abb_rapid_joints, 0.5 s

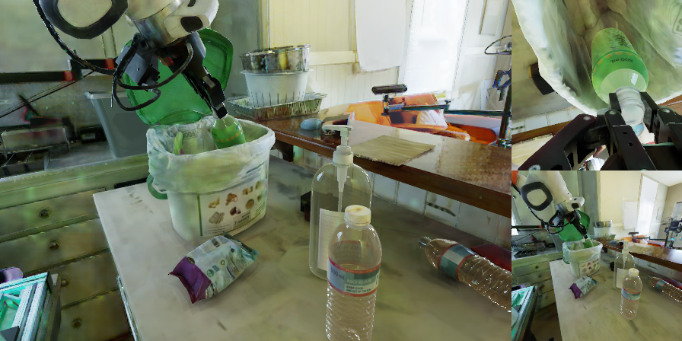R joints 0 -34 11 -151 33 147 -18, 476 119 273, 49 29 -82, -15 96 25, 26. Camera 286 -507 368, 37 87 -34, 91 -41 -4
MoveAbsJ [-0.4,-34.0,11.3,-151.0,33.2,147.2,-18.0], vmax, fine, tool0;
g_MoveTo 25.5;

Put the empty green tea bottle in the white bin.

MoveAbsJ [2.8,-30.8,10.6,-155.2,36.6,154.6,-22.7], vmax, fine, tool0;
g_MoveTo 0.0;
